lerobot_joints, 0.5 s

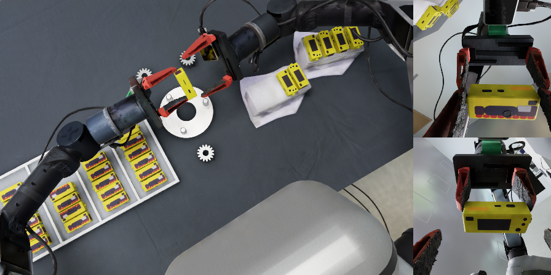R joints 15 135 -94 94 -56 17, 432 -116 228, -9 99 11, -73 1 -69, 85. L joints -15 158 -96 -93 35 -16, 440 -73 215, -8 -99 7, 73 -1 68, 60. Camera 217 8 919, 15 -10 -98, -55 -84 0
{"right_j1.pos": 14.7, "right_j2.pos": 135.3, "right_j3.pos": -94.3, "right_j4.pos": 94.0, "right_j5.pos": -55.8, "right_j6.pos": 16.6, "right_grip.pos": 98, "left_j1.pos": -14.9, "left_j2.pos": 157.6, "left_j3.pos": -96.4, "left_j4.pos": -93.5, "left_j5.pos": 34.7, "left_j6.pos": -16.2, "left_grip.pos": 69}

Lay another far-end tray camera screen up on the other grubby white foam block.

{"right_j1.pos": 14.4, "right_j2.pos": 137.7, "right_j3.pos": -93.7, "right_j4.pos": 94.1, "right_j5.pos": -54.1, "right_j6.pos": 16.3, "right_grip.pos": 95, "left_j1.pos": -14.9, "left_j2.pos": 157.6, "left_j3.pos": -96.4, "left_j4.pos": -93.4, "left_j5.pos": 34.7, "left_j6.pos": -16.2, "left_grip.pos": 54}
